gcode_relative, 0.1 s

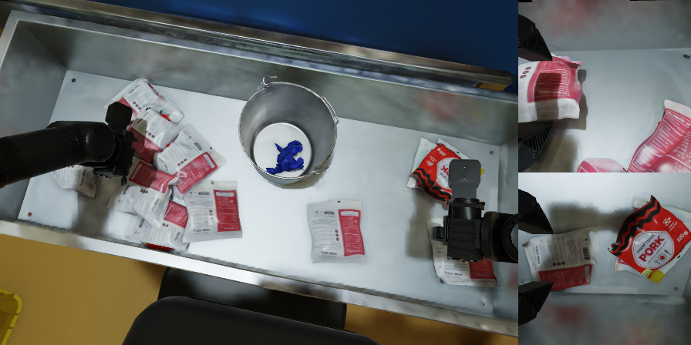R 301 -414 178, 9 -40 -91, 4 -91 41, 60. L 348 507 41, -1 71 -70, 1 -70 -71, 74. Camera 159 3 991, 24 5 -97, 19 -98 0

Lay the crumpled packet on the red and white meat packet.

T1 G91 G1 X3.6 Y1.4 Z4.2 A0.2 B-0.8 C-0.5 S60.3
T2 G91 G1 X0.1 Y2.6 Z0.5 A0.6 B-0.1 C0.1 S74.7
